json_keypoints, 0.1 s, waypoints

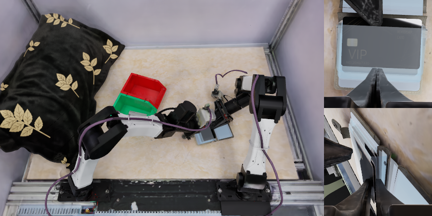R 275 -216 22, -26 83 -50, 12 -48 -87, 6. L 247 -155 35, 23 -74 -63, -95 -30 0, 0. Camera -161 -34 953, 49 4 -87, 0 -100 -4
{"right": {"points": [305.7, -315.6, 81.7, 273.0, -210.0, 33.1, 276.2, -222.6, 10.6]}, "left": {"points": [218.8, -66.5, 110.9, 237.2, -158.4, 35.4, 256.3, -152.5, 35.4]}}

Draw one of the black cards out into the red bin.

{"right": {"points": [307.4, -325.0, 82.6, 275.7, -220.0, 32.7, 278.3, -230.1, 14.4]}, "left": {"points": [217.4, -63.8, 107.5, 235.1, -153.2, 28.7, 254.1, -147.1, 28.7]}}
